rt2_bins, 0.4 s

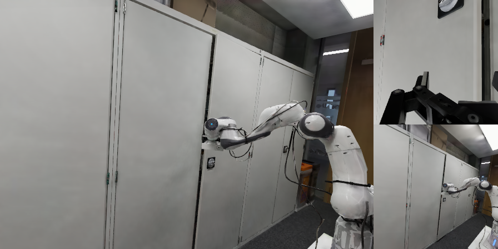R 767 70 437, 61 -66 -43, 72 69 -3, 88. Camera -136 966 665, 80 -59 -10, -58 -81 9

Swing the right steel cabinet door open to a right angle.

0 136 131 130 127 123 126 0
